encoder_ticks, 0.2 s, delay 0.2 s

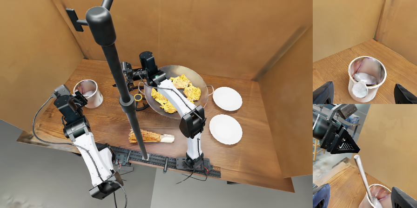R joints 39 111 112 -14 -63 -32, 297 188 427, -22 97 -9, 91 23 34, 62. L joints 36 40 57 -33 1 -10, 223 396 384, 79 55 -27, 60 -78 18, 57. Camera -164 -45 984, 51 3 -86, 6 -100 0
2488,3309,3318,1891,1331,1680,62,2452,2501,2700,1668,2056,1936,57

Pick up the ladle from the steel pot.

2488,3309,3318,1890,1331,1680,62,2454,2513,2641,1734,2058,1940,58
